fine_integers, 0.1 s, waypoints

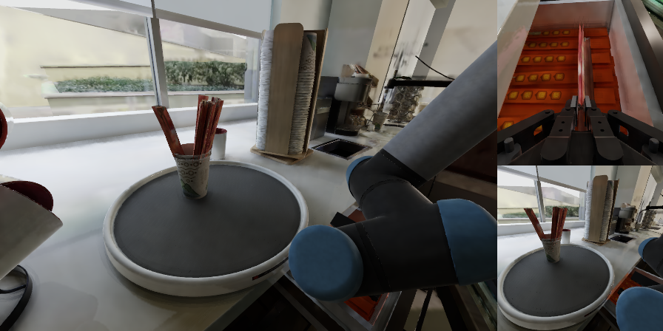R 351 84 -71, -23 -68 -69, -93 37 -6, 7. Camera 427 456 309, 40 -82 -41, -89 -45 4
35147,8432,-7062,13384,-20295,6349,740

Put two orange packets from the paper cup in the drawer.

34896,8311,-7663,13382,-20401,6230,4
